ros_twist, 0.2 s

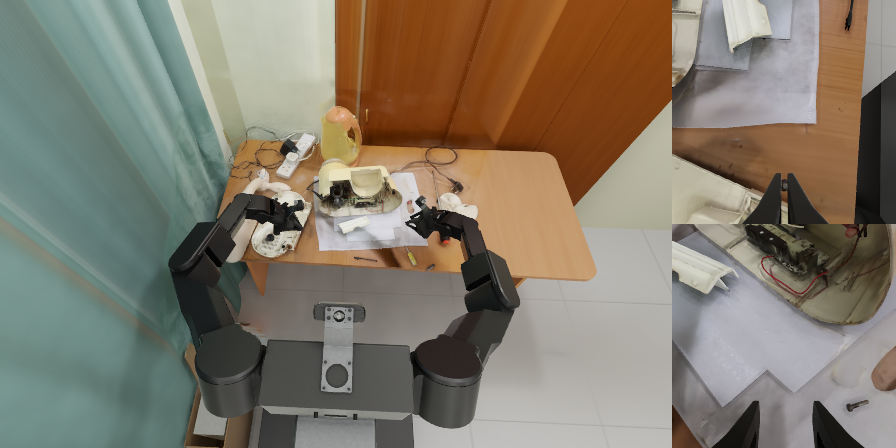R 605 -235 78, 45 63 -63, 80 -61 -4, 29. L 541 154 107, 8 -65 -76, -99 -15 3, 3. Camera -139 -5 1194, 54 3 -84, 4 -100 0

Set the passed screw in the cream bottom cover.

right_twist: {linear: {x: 0.021, y: -0.049, z: -0.041}, angular: {x: -0.20, y: 0.09, z: -0.18}}
right_gripper: {position: 0.030}
left_twist: {linear: {x: 0.014, y: 0.045, z: 0.002}, angular: {x: 0.31, y: 0.00, z: 0.05}}
left_gripper: {position: 0.000}
